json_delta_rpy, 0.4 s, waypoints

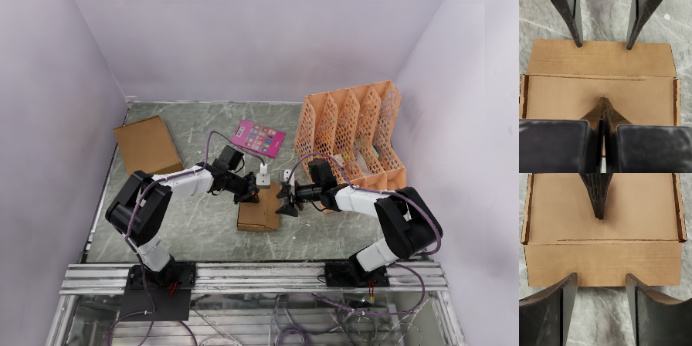R 234 -63 55, 7 87 -48, 100 -9 -1, 56. L 239 13 69, -7 -79 -60, -100 7 3, 0. Camera -186 43 943, 52 -4 -85, -1 -100 4

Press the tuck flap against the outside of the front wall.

{"right": {"position": {"x": 0.9, "y": 3.1, "z": -8.2}, "rotation": {"roll": -0.3, "pitch": 0.6, "yaw": 0.5}, "grip": 0.62}, "left": {"position": {"x": 0.1, "y": 0.0, "z": 0.0}}}
